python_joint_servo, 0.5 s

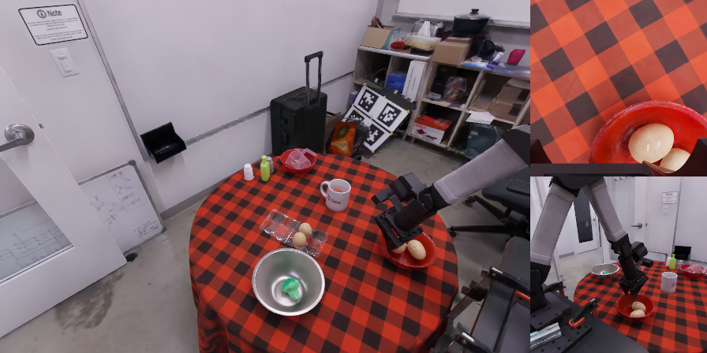R joints -19 119 54 -4 -2 -5, 333 -114 71, 35 -9 -93, -25 -97 0, 50. Camera 227 494 761, 58 -51 -63, -69 -72 -5
arm.servo_j([-0.334, 2.078, 0.943, -0.070, -0.032, -0.080])
arm.gripper.move(0.050)

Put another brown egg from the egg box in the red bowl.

arm.servo_j([-0.220, 2.026, 1.136, -0.279, 0.011, 0.075])
arm.gripper.move(0.051)
